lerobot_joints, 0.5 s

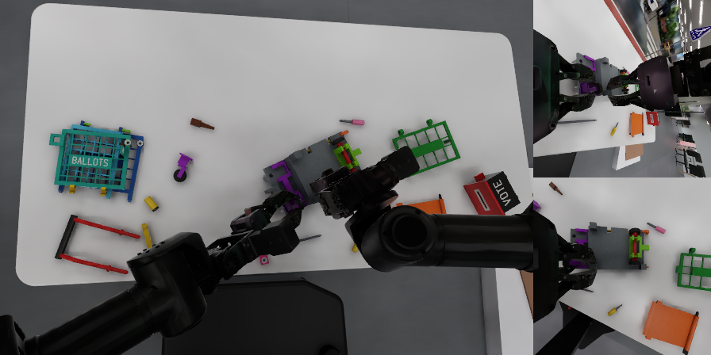R joints -67 -28 97 -111 -160 -61 -74, 382 -64 54, 4 -5 -100, -90 -44 -2, 16. L joints -28 51 -70 -116 29 21 2, 372 -10 51, 45 -70 -55, -88 -44 -17, 21. Camera 300 194 843, 15 -18 -97, -3 -98 18
{"right_j1.pos": -66.7, "right_j2.pos": -27.6, "right_j3.pos": 97.1, "right_j4.pos": -110.6, "right_j5.pos": -159.7, "right_j6.pos": -60.7, "right_j7.pos": -73.9, "right_grip.pos": 17, "left_j1.pos": -27.6, "left_j2.pos": 50.9, "left_j3.pos": -70.4, "left_j4.pos": -115.8, "left_j5.pos": 29.3, "left_j6.pos": 20.8, "left_j7.pos": 2.4, "left_grip.pos": 22}

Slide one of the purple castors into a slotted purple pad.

{"right_j1.pos": -66.6, "right_j2.pos": -27.6, "right_j3.pos": 97.0, "right_j4.pos": -110.8, "right_j5.pos": -159.8, "right_j6.pos": -60.6, "right_j7.pos": -74.0, "right_grip.pos": 0, "left_j1.pos": -27.7, "left_j2.pos": 50.8, "left_j3.pos": -70.5, "left_j4.pos": -115.9, "left_j5.pos": 29.3, "left_j6.pos": 21.7, "left_j7.pos": 2.5, "left_grip.pos": 37}
